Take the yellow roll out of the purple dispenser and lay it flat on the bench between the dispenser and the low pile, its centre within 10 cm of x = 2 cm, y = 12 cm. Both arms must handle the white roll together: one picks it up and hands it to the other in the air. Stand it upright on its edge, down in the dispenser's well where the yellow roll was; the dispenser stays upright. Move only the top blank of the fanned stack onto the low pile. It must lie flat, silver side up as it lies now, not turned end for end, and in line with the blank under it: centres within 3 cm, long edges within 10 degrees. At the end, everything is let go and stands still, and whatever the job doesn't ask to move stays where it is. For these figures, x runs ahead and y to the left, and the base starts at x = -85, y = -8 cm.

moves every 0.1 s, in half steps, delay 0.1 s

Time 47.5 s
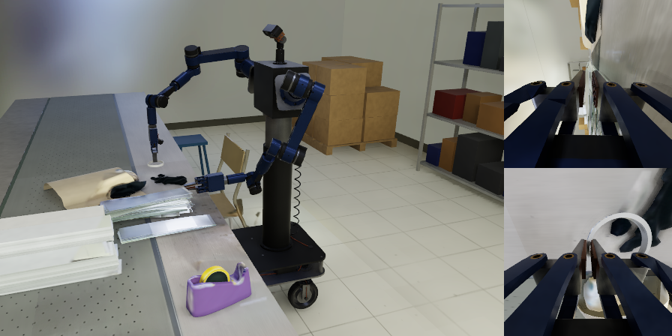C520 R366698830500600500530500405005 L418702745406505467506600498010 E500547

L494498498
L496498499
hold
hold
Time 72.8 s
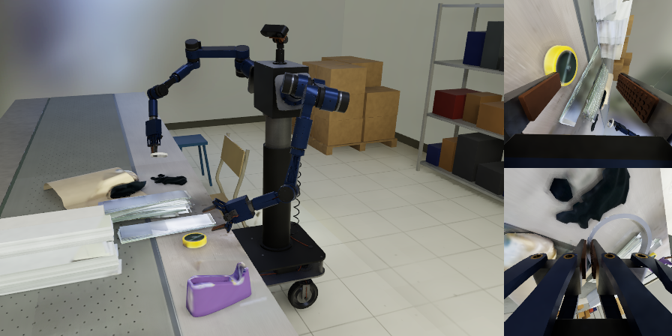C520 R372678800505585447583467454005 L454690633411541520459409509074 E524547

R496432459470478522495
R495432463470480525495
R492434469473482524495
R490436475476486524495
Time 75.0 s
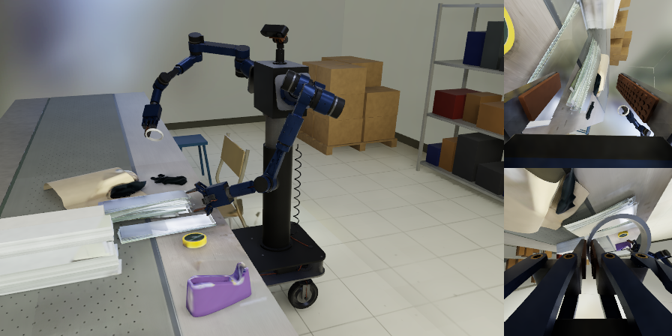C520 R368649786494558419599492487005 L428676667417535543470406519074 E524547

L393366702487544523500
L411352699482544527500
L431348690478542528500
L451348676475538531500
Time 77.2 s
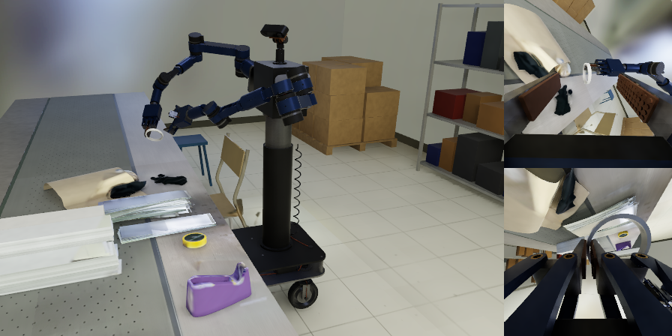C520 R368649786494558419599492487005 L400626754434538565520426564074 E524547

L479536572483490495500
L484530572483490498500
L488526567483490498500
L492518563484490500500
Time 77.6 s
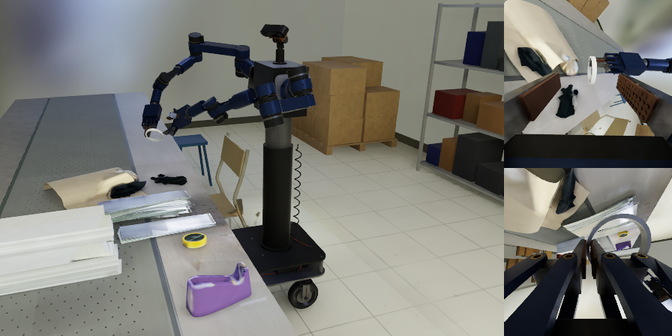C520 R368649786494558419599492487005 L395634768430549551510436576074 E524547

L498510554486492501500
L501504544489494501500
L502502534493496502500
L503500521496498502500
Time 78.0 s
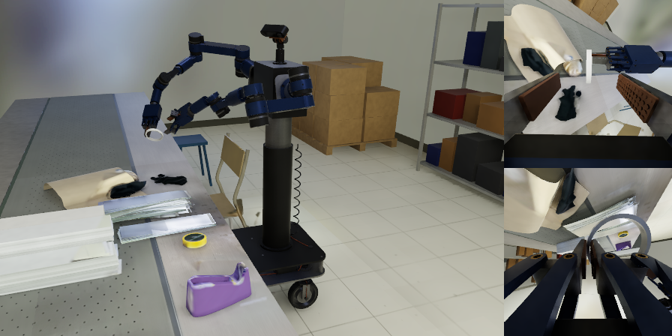C520 R368649786494558419599492487005 L395635775427552545507441581074 E524547

L502500510
hold
hold
hold
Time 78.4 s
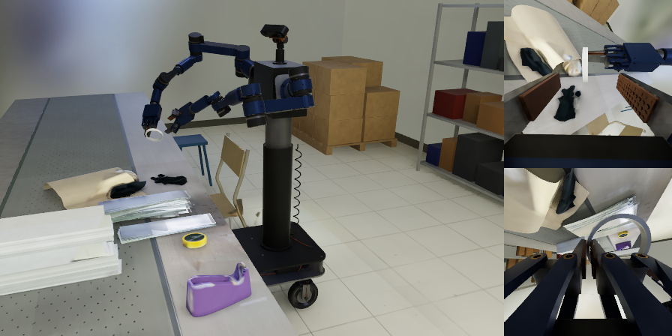C520 R368649786494558419599492487005 L395635777427552544507442581074 E524547

hold
L483510504
L450534517
L431552530
L446546527
L480522514
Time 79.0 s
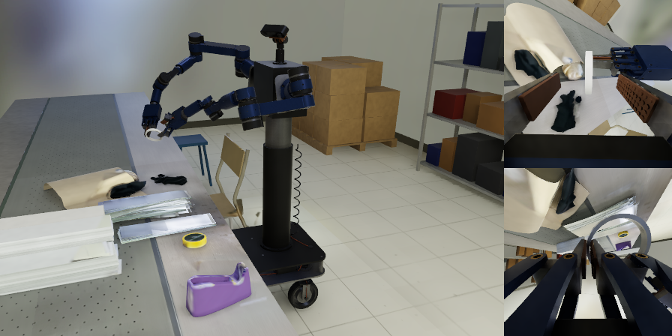C520 R368649786494558419599492487005 L383642780427552543507442581074 E524547

L497506503
hold
hold
hold
L500500500500500500460
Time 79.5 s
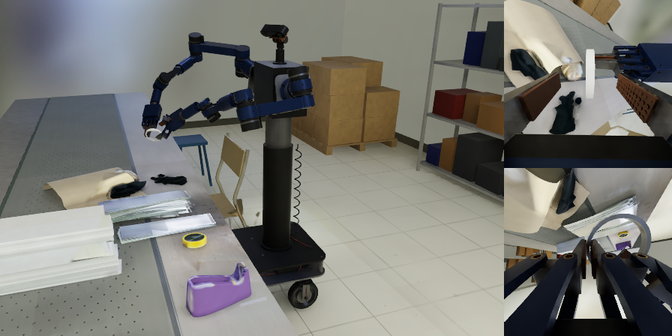C520 R368649786494558419599492487005 L383643781427552543507442581074 E524547

L500500500500500500460
L500500500500500500460
L499500501500500500460
L500500500500500500471
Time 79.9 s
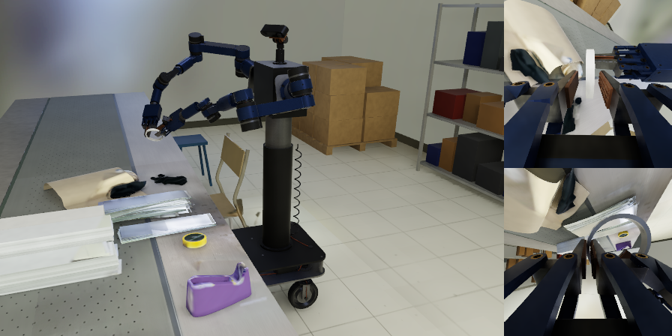C520 R368649786494558419599492487005 L383643781427552543507442581016 E524547

L501500501500500500484
L500500500500498500490
L500500500500500500490
L500500500500500500490
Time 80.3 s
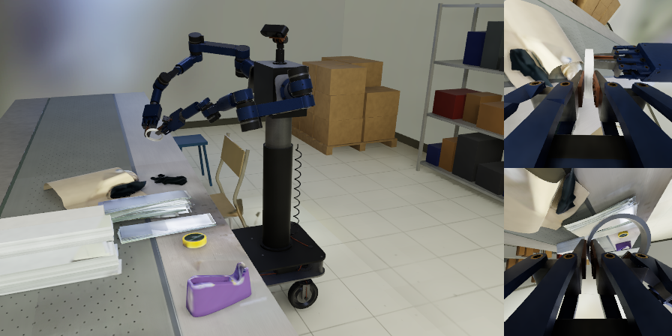C520 R368649786494558419599492487005 L383643781426552543507442581011 E524547

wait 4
R500500500500500500535
R501500501500500500535
R501492511500500500529
R501486520500500500510
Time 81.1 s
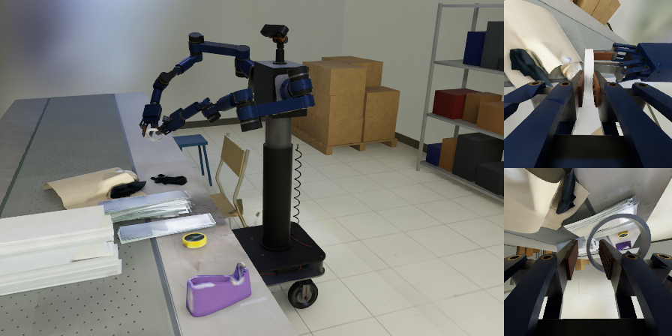C520 R368648787494558419599492487037 L383643781427552543507442581011 E524547

R500484524
R500484524
R500484524
R500482524
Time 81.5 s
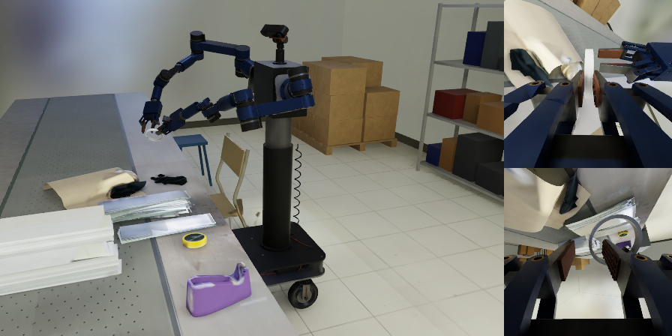C520 R367645792493558419599493486038 L383643781427552543507442581011 E524547

R501486520
R499494510
hold
hold
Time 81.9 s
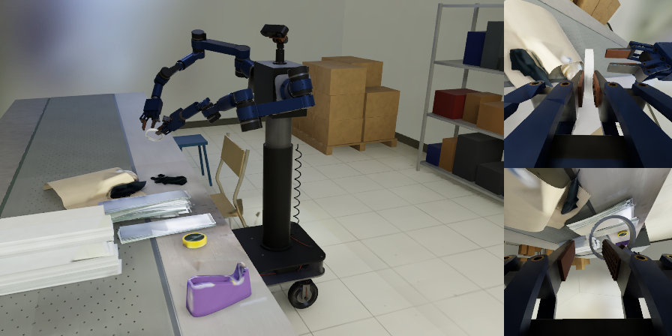C520 R368643795493558419599493486038 L383643781427552543507442581011 E524547

hold
L497500492
L486500464501498501490
L474500424500492503490
L464504383500488503490
L462504349502486504490
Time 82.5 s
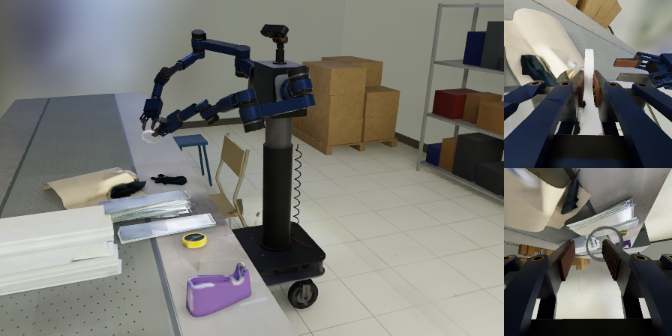C520 R367643795493558419599493486038 L378643767424551540504442581011 E524547

L469506315499484504490
L480512287495484503490
L497514265492484503490
L520516251490482502490
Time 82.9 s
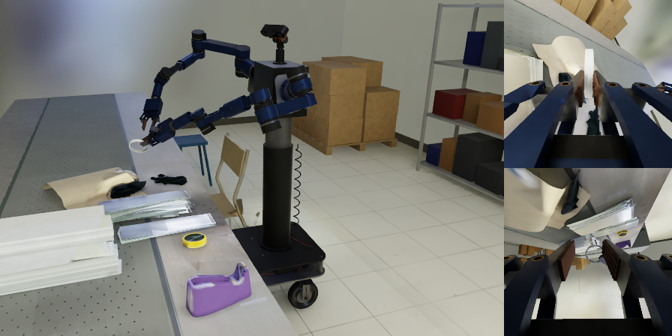C520 R367643795493558419599493486038 L374645719418549529496444583011 E524547

L543516242487482499490
L569514241484484497490
L594512245483484493490
L616510253481484488490
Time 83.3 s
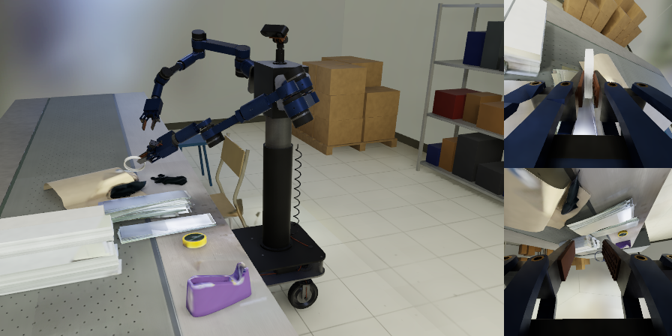C520 R367643795493558419599493486038 L390648667418555515485454587011 E524547

L634504272479484487490
L647498291478486483490
L653492315480486480490
L651488337480488480490
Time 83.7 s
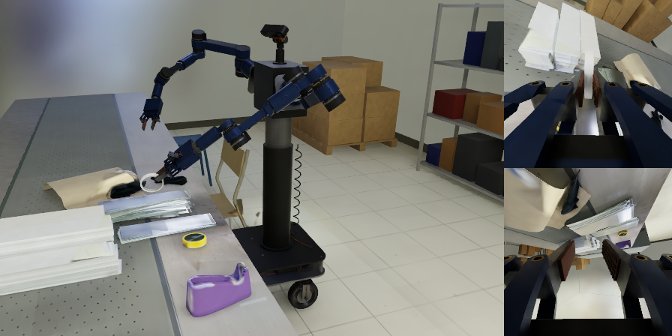C520 R367643795493558419599493486038 L421648627425566499472469591011 E524547

L645484366485488481490
L631480391486488482490
L608482417489490485490
L580484440491494489490
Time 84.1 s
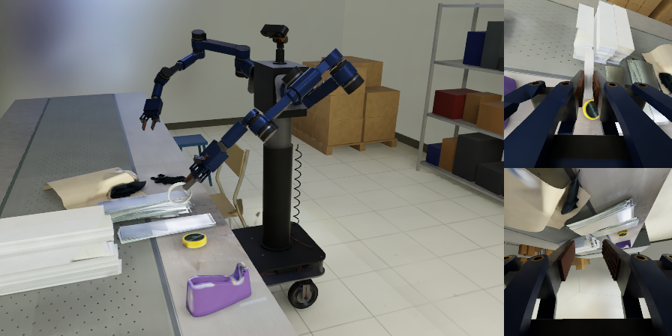C520 R367643795493558419599493486038 L446644606434574488462481591011 E524547

L548490467495496493490
L519496487
L503500497
hold
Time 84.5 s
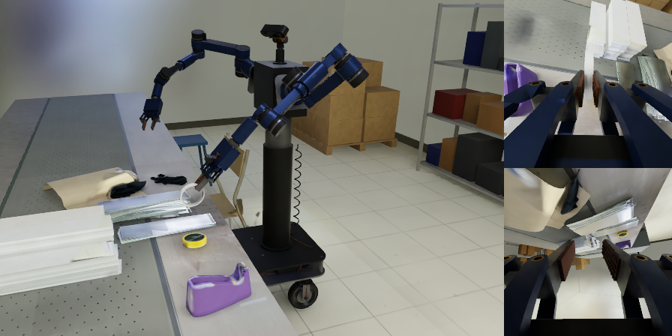C520 R368643795493558419599493486038 L450643603435575486461483590011 E524547

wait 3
L502504491
L509516463500498497490
L518532428500494494490
L528542399498492493490
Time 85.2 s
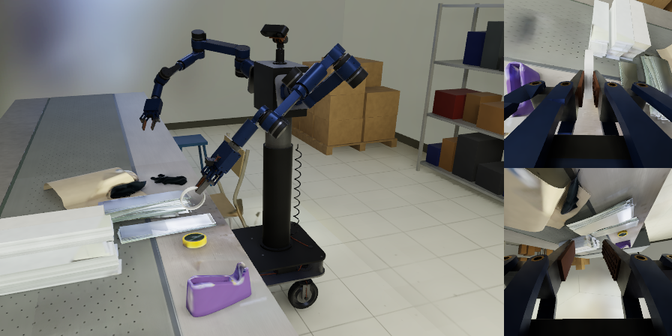C520 R368643795493558419599493486038 L452647595437576484459484590011 E524547

L538550382495490493490
L547554368494490495490
L554556364493490493490
L559550368491490495490
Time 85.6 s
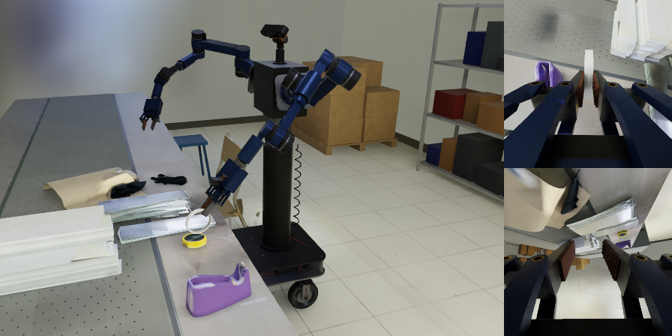C520 R368643795493558419599493486038 L461657567442578476452491587011 E524547

L557542382490492496490
L555532399490494496490
L544524424491496498490
L528514456493498499490
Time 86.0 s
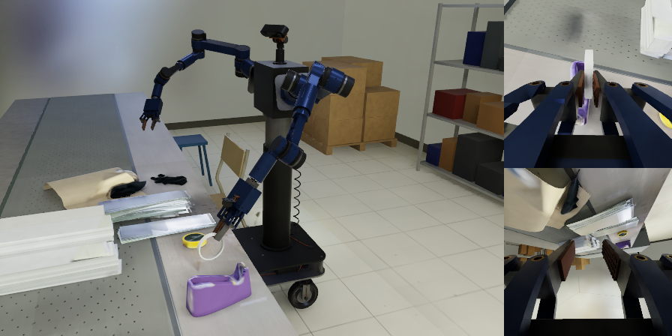C520 R368643795493558419599493486038 L472663546444577468448498586011 E524547

L510506485
hold
hold
hold
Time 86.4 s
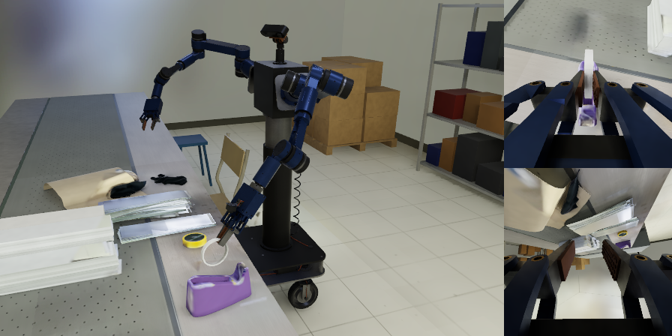C520 R368643795493558419599493486038 L473664544444576467449499586011 E524547

hold
L497532497
L494604495
L499660501
L506642511
L506568511
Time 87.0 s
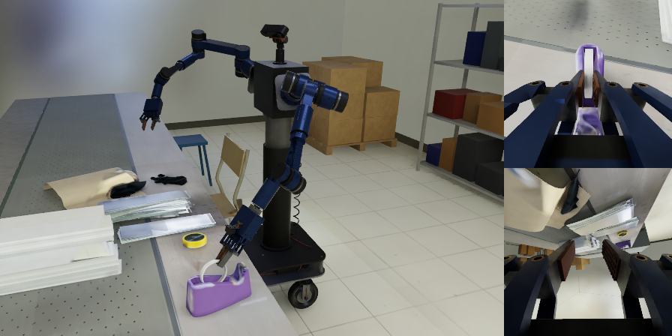C520 R368643795493558419599493486038 L472689544444576468449499586011 E524547

L502516504
hold
hold
hold
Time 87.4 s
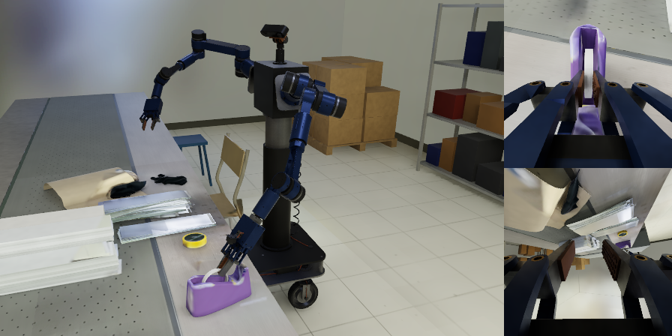C520 R368643795493558419599493486038 L473690545444576468449499586011 E524547

L500498500500500500540
L500498500500500500540
L500498500500500500534
L500498500500500500515
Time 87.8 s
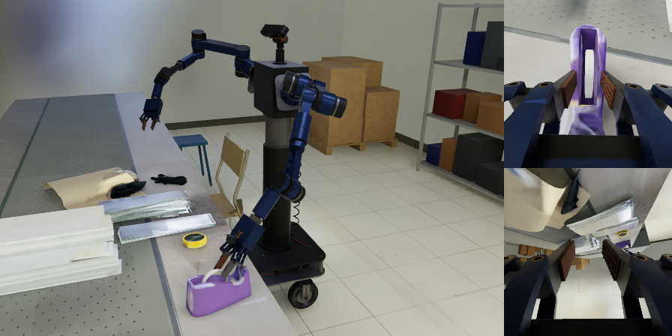C520 R368643795493558419599493486038 L473690545444576468449499586047 E524547

L501486501
L504474501
L506470502
L506470502
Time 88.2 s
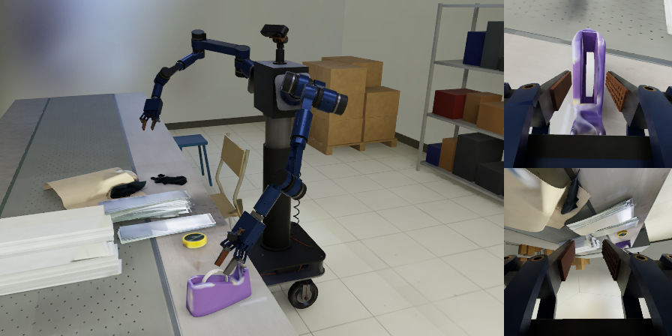C520 R368643795493558419599493486038 L474686545444576468449499586049 E524547

L506472502
L504470501
L506470502
L506470502
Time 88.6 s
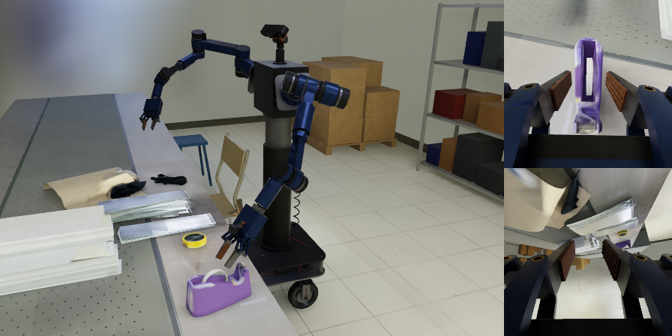C520 R368643795493558419599493486038 L475680545444576468449499586049 E524547

L506472502
L504472501
L503482500
L500494500
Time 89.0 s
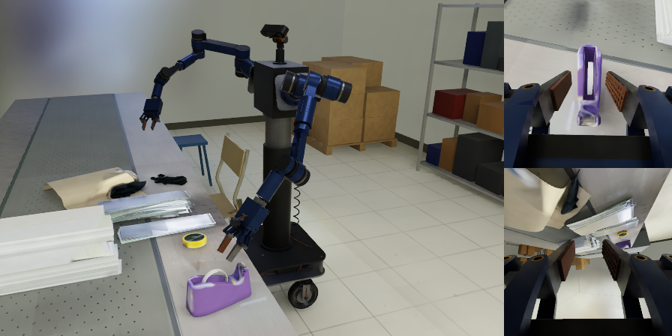C520 R368643795493558419599493486038 L476675545445576467448500586049 E524547

hold
hold
hold
hold
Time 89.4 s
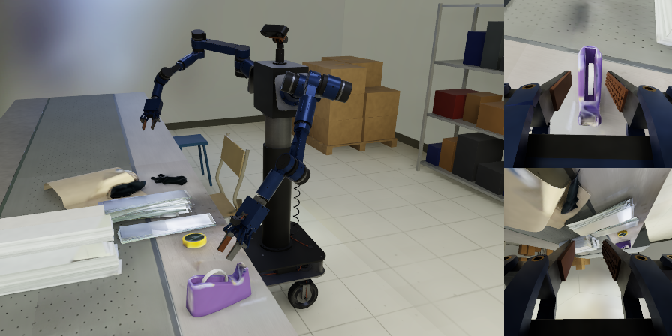C520 R368643795493558419599493486038 L476675545444576467449500586049 E524547

hold
hold
hold
hold
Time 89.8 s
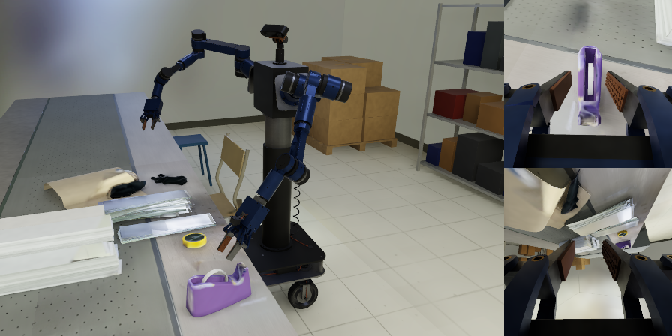C520 R368643795493558419599493486038 L476675545444576467448500586049 E524547

hold
hold
hold
hold
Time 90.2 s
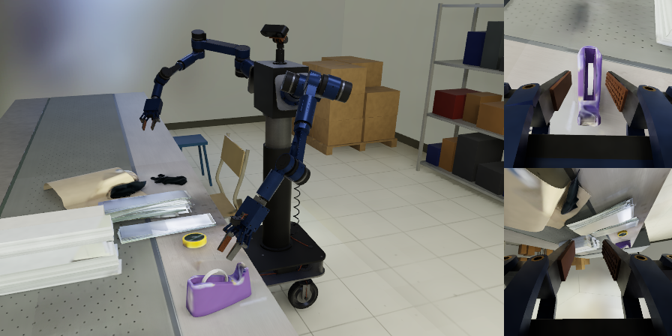C520 R368643795493558419599493486038 L476675545444576467448500586049 E524547

done
